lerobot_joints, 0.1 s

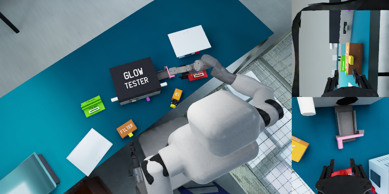R joints 17 40 -37 -103 -30 45 61, 414 -181 85, 31 19 -93, 94 -22 27, 41. L joints 57 9 -8 -80 87 -20 62, 143 283 66, 98 -17 -5, -8 -12 -99, 37. Camera 64 237 1263, 24 -12 -96, -43 -90 1
{"right_j1.pos": 16.9, "right_j2.pos": 40.4, "right_j3.pos": -37.3, "right_j4.pos": -102.8, "right_j5.pos": -29.9, "right_j6.pos": 44.5, "right_j7.pos": 61.4, "right_grip.pos": 56, "left_j1.pos": 56.9, "left_j2.pos": 8.6, "left_j3.pos": -7.8, "left_j4.pos": -80.5, "left_j5.pos": 87.3, "left_j6.pos": -19.9, "left_j7.pos": 62.1, "left_grip.pos": 51}

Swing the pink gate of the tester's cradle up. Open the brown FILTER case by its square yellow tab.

{"right_j1.pos": 19.1, "right_j2.pos": 40.0, "right_j3.pos": -40.0, "right_j4.pos": -101.7, "right_j5.pos": -29.8, "right_j6.pos": 45.0, "right_j7.pos": 61.5, "right_grip.pos": 47, "left_j1.pos": 55.4, "left_j2.pos": 8.6, "left_j3.pos": -7.3, "left_j4.pos": -78.4, "left_j5.pos": 88.7, "left_j6.pos": -18.6, "left_j7.pos": 63.4, "left_grip.pos": 41}
